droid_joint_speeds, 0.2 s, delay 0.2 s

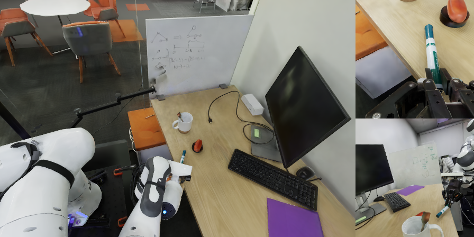R joints -82 80 42 -146 -17 192 77, 442 69 29, 44 67 -60, 84 -54 0, 18. Camera 230 -324 892, 27 62 -74, 95 -31 8

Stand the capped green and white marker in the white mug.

[0.51, -1.09, 0.60, 0.10, 0.25, -0.78, 0.51, 0.99]
